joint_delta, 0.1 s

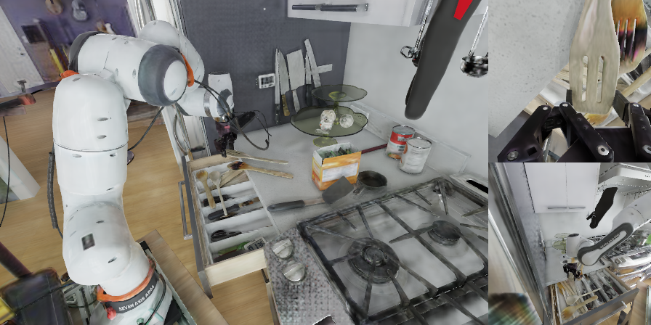R joints -9 20 38 -116 -12 135 -74, 533 285 35, 0 7 -100, -95 -32 -2, 54. Camera 44 -478 590, 49 66 -57, 75 -65 -10

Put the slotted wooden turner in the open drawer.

R491486511504518475482460
